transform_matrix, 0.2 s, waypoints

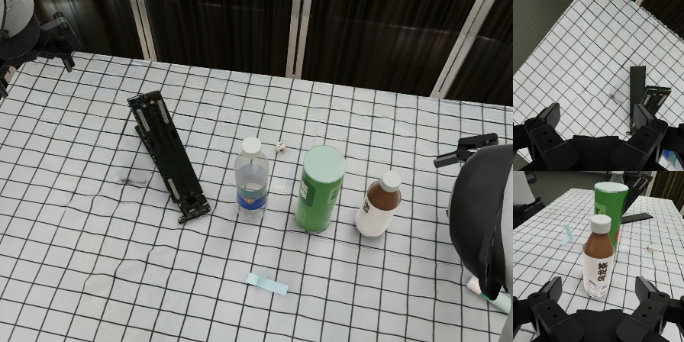R 517 -253 143, -17 87 -47, 98 22 5, 85. L 491 369 328, 19 15 -97, 62 -78 0, 85. Camera 81 -12 864, 50 8 -86, 16 -99 0
right matrix: -0.143 0.975 -0.170 0.517 0.447 0.216 0.868 -0.253 0.883 0.048 -0.467 0.143; gripper: 0.085
left matrix: 0.759 0.624 0.188 0.491 0.606 -0.782 0.149 0.369 0.240 0.001 -0.971 0.328; gripper: 0.085

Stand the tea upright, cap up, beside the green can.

right matrix: -0.112 0.972 -0.207 0.516 0.459 0.235 0.857 -0.273 0.882 0.001 -0.472 0.161
left matrix: 0.759 0.624 0.187 0.491 0.606 -0.781 0.149 0.369 0.239 0.000 -0.971 0.328
